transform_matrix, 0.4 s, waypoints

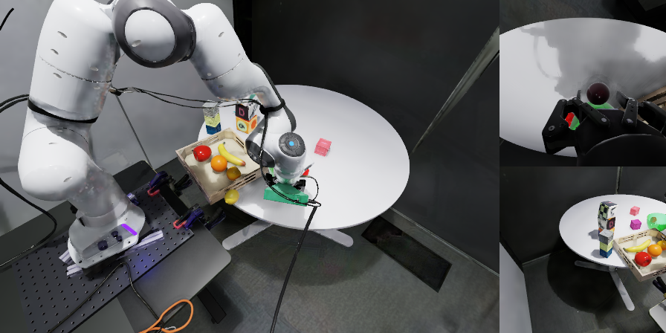R 512 -247 29, 23 16 -96, -55 83 0, 83. Camera 55 -542 758, 46 48 -75, 73 -69 0
matrix: -0.798 -0.555 0.235 0.512 -0.532 0.832 0.156 -0.247 -0.282 0.000 -0.959 0.029; gripper: 0.083

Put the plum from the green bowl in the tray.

matrix: -0.789 -0.563 0.247 0.515 -0.537 0.827 0.168 -0.245 -0.298 0.000 -0.954 0.017
